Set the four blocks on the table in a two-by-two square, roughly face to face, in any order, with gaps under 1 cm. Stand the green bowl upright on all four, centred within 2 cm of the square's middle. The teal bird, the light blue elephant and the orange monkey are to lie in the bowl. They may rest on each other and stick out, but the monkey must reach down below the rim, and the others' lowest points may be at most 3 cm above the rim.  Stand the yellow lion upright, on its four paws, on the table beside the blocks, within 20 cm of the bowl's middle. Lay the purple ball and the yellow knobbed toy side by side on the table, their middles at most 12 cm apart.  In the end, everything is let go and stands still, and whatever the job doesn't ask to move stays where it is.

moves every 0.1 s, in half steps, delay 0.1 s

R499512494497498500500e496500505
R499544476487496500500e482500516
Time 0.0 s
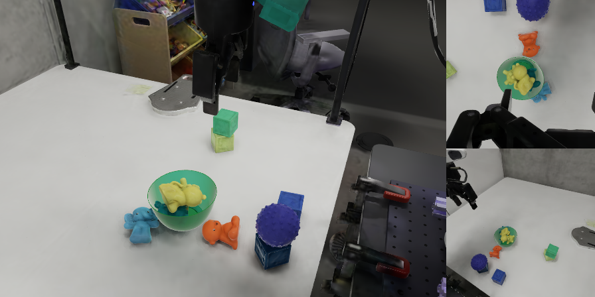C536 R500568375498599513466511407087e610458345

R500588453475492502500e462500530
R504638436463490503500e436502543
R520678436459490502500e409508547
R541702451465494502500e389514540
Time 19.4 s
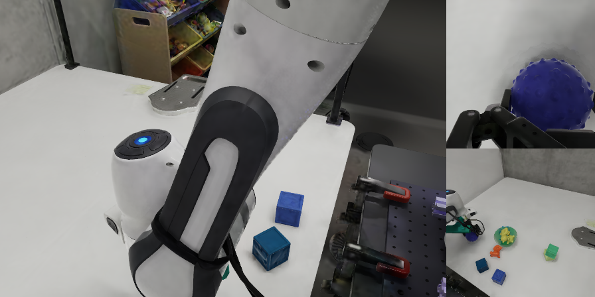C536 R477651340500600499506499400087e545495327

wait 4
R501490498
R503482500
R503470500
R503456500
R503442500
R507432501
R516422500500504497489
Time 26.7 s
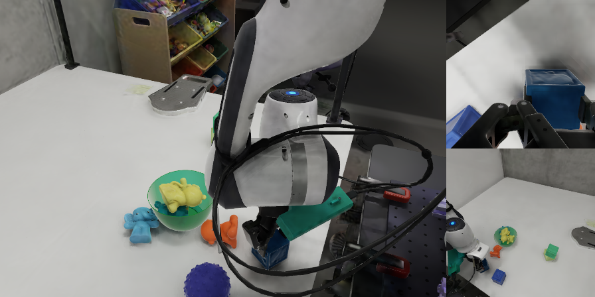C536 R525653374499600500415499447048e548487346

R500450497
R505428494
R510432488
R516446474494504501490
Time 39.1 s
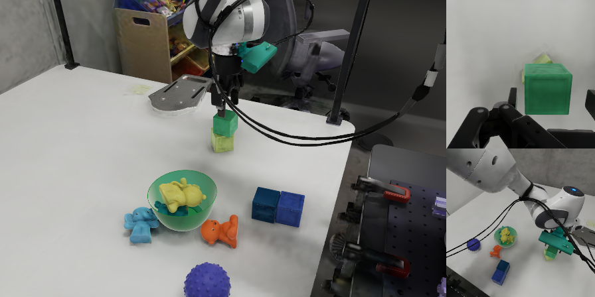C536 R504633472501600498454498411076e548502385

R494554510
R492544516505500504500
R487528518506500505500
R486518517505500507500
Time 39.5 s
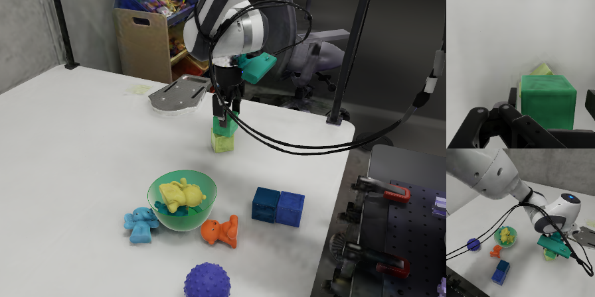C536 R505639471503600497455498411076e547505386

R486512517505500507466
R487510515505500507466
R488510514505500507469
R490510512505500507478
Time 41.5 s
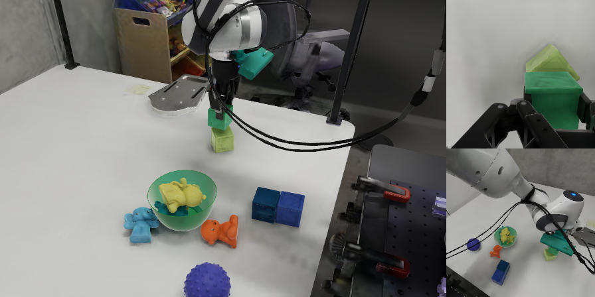C536 R500634476497600501455499411049e547505386

R522474480495500493490
R522474480495500493490
R522476477495500493490
R519478480497500495490
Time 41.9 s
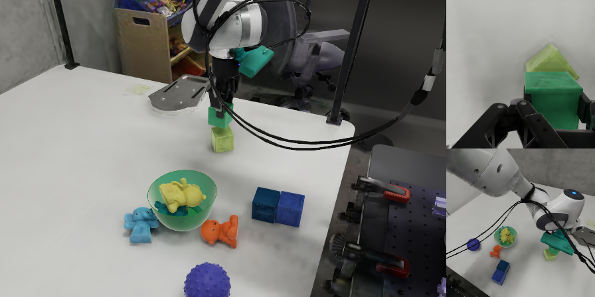C536 R501633476498600501455500411049e547504386

R513484485
R508492491
R503500497
R502504501
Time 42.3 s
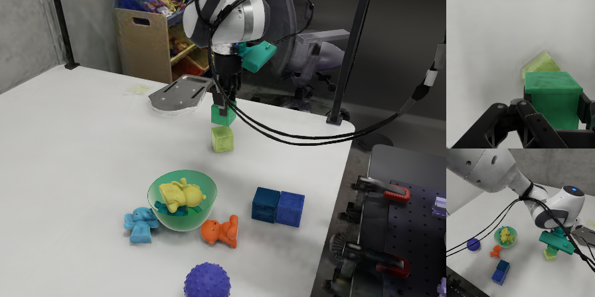C536 R503630473499600499456499410049e548501384

R499506504
R496506505
R496504505
R495504506
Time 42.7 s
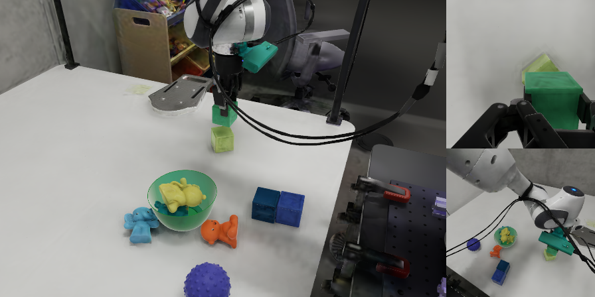C536 R504630473500600499455499411049e548500384

R495504506
R495504506
R495504506
R495504506
R511510483500516500490
R526518462500532500490
R542524441500544500490
R553522427502550501490
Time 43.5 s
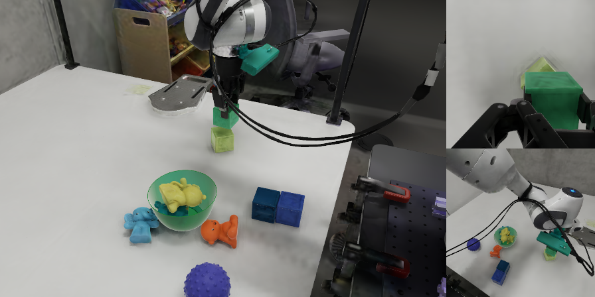C536 R506633470501600498445499416049e548500383

R557516420503554503490
R560508415502556504490
R562502413501556506490
R563500415501556506490
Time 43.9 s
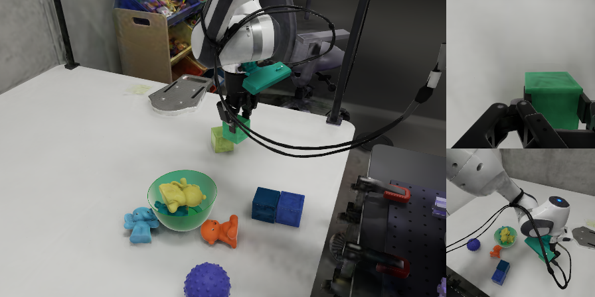C536 R512638461502600499427501431049e546498378

R565500416501556506490
R565502416502558504490
R563502415502558504490
R563502415502556504490
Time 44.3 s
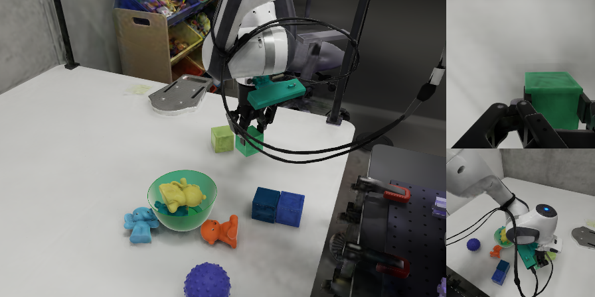C536 R520641450502600498411501454049e547494373

R565502416502556504490
R565502416502556504490
R564504418503556503490
R562504416503556503490
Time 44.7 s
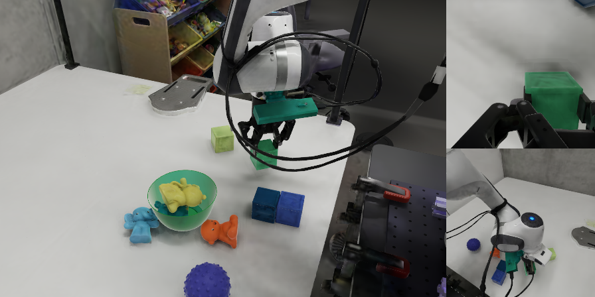C536 R528643439502600498402501480049e547491368

R560506415503556503490
R560506415502556504490
R546498439502540504490
R542498444502538504490
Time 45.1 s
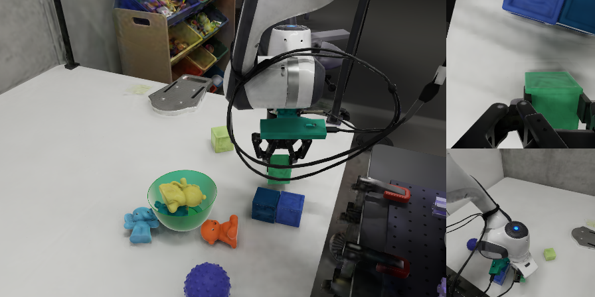C536 R536647427502600498400502509049e548489364

R537496450503536503490
R535498449503536503490
R529496459503526503490
R522498464503518503490
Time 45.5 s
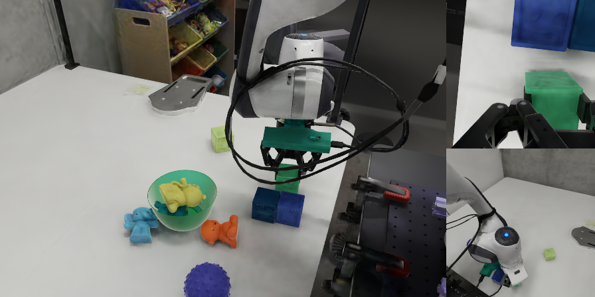C536 R540649421501600498403502524049e548489363

R516500469503512503490
R514500470503510503490
R515502473503508503490
R516502477504508501490
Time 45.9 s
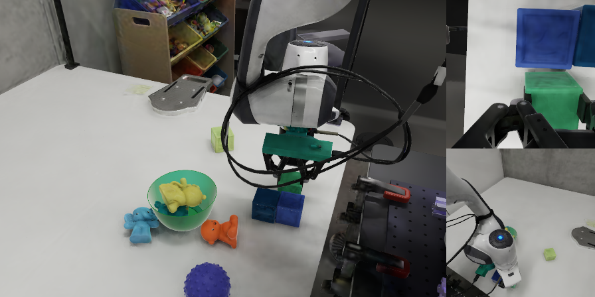C536 R540650417500600497404501529049e548489363

R517504480504506501490
R517504483
R520506485
R520504491
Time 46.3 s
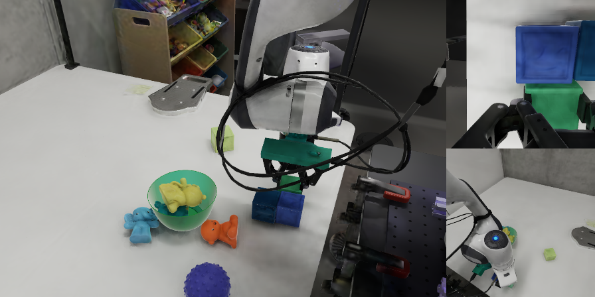C536 R539651414499600498405500532049e547489362

R522502495
R521500499
R523498501
R523498501
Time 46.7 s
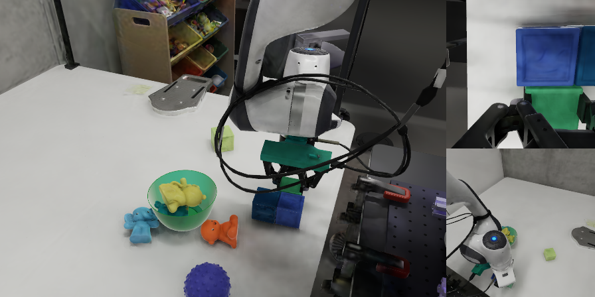C536 R539652413499600498405500532049e547489362

R523498501
R518498500
R510498501
R504498501
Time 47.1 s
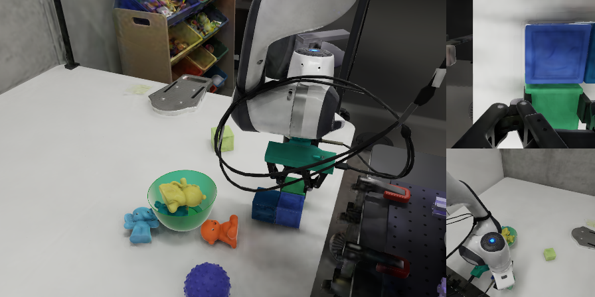C536 R542652413500600499405500532049e547489362

R503496500
R503496500
R503498500
hold
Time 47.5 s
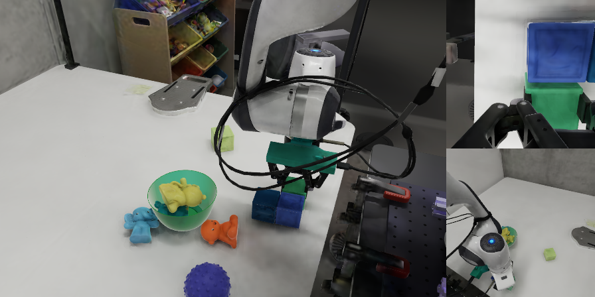C536 R542652413500600500405500531049e547489363

R497498497
R497498497
R497498497
R497498497
R496498499
R496498499
R497498500
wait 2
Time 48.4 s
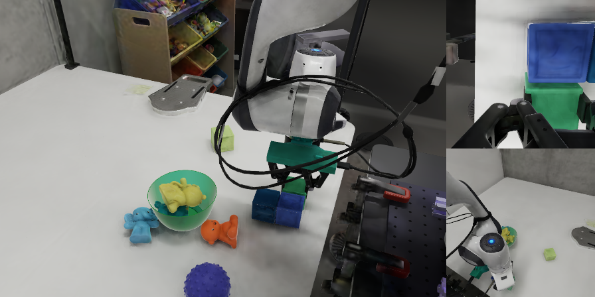C536 R542652413500600499405500531049e548489363

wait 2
R500500500500502500518
R500500500500502500518
R500500500500502500518
R500500500500500500512
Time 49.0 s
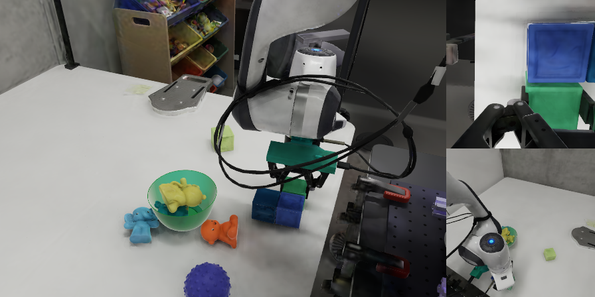C536 R542652413500600499405500532062e548489363

hold
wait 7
R500486500
R500470500
R493452512500496500510
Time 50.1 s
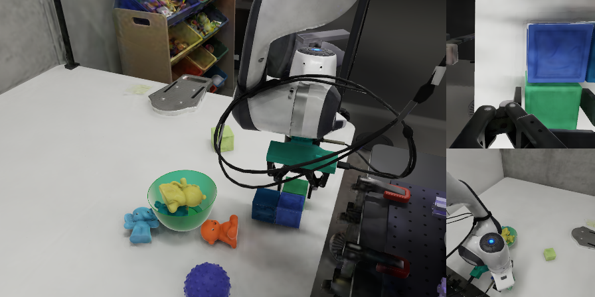C536 R542651413499600500405499532066e549487362

R484440523498494499510
R468446538498488499508
R456460549496486499500
R451478558496484499500
